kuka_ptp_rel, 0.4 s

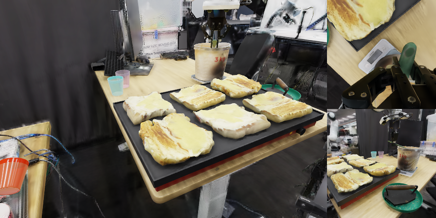R joints 2 49 -33 -63 26 105 25, 719 -234 221, -1 0 -100, 82 57 -1, 21. Camera 205 528 382, 66 -57 -48, -66 -75 -2

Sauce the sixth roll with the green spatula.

PTP_REL {A1 0.21, A2 -0.14, A3 -0.32, A4 -0.44, A5 0.21, A6 0.36, A7 -0.30}
GRIP(0.1)
